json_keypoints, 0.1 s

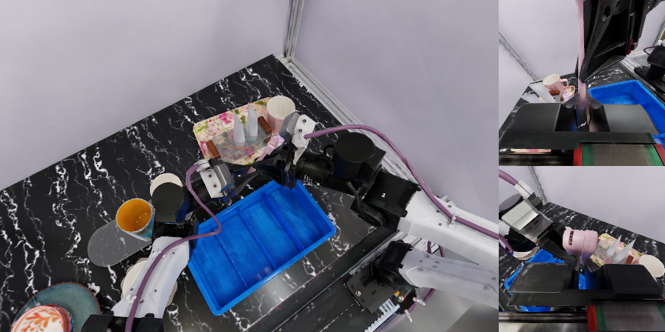R 346 -151 249, 82 55 -17, 55 -84 -4, 8. L 356 -146 196, -14 -99 10, -98 12 -17, 12. Camera 153 2 757, 35 -24 -91, -56 -83 0
{"right": {"points": [247.4, -216.7, 269.2, 338.2, -139.6, 249.0, 353.4, -162.8, 248.0]}, "left": {"points": [372.6, -27.4, 184.1, 340.6, -143.8, 193.7, 372.1, -147.5, 199.3]}}

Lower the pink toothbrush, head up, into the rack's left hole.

{"right": {"points": [248.3, -216.0, 273.8, 342.0, -142.4, 256.5, 352.9, -159.1, 255.7]}, "left": {"points": [370.7, -28.9, 184.0, 343.7, -145.7, 194.6, 363.3, -148.2, 198.2]}}
